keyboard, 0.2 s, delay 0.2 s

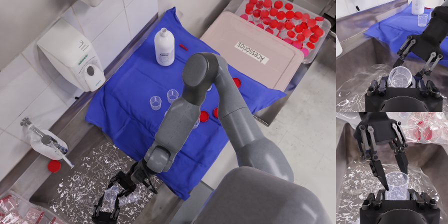R -226 1213 103, -64 70 -33, -70 -34 63, 45. L -225 1184 89, 8 50 86, 99 3 -11, 51. Camera 1498, 0 94 35, 100 0 0

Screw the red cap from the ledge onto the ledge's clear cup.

R> d1 s1 x1 L> a1 z15
